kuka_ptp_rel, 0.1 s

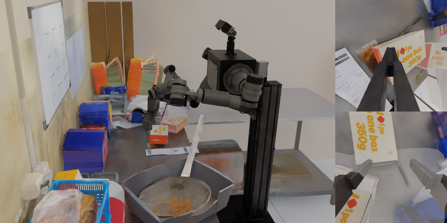R joints 120 -84 -76 -112 34 124 -71, 373 -250 125, 33 42 -84, 94 -24 25, 63. L joints -9 95 27 -73 -125 36 -39, 424 -66 111, 0 -54 -84, -38 -78 50, 0. Camera 511 1777 885, -9 -93 -34, -100 10 0

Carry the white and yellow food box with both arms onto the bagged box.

R: PTP_REL {A1 0.57, A2 -0.20, A3 -0.44, A4 0.42, A5 -0.38, A6 -0.06, A7 0.18}
R: GRIP(63.1)
L: PTP_REL {A1 0.33, A2 -0.66, A3 -0.36, A4 0.80, A5 -0.21, A6 0.99, A7 1.20}
